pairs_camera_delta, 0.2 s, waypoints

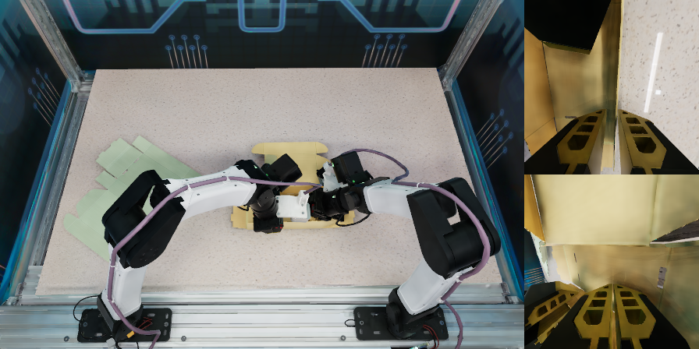R 109 93 1031, -62 26 74, 78 32 54, 0. L 28 118 998, 22 46 86, 4 88 -48, 15. Camera 951, 0 -50 -86

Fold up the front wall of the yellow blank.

R: position x=+0 y=+6 z=+4 rotation rx=-1.7 ry=+0.3 rz=-0.2 | L: position x=+3 y=-19 z=-37 rotation rx=+2.1 ry=+4.1 rz=-1.3 grip=+13
